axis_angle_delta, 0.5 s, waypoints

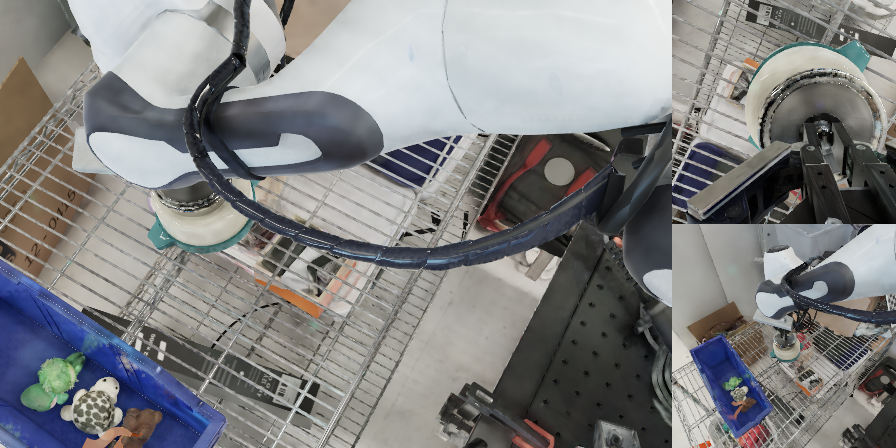R 756 111 106, -1 0 -100, 86 50 -1, 17. Camera 378 373 866, 23 -35 -91, -83 -55 0

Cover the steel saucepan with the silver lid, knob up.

position: 0.1 0.0 0.0; rotation: 0.05 -0.97 0.23 0.1; gripper: 5.7
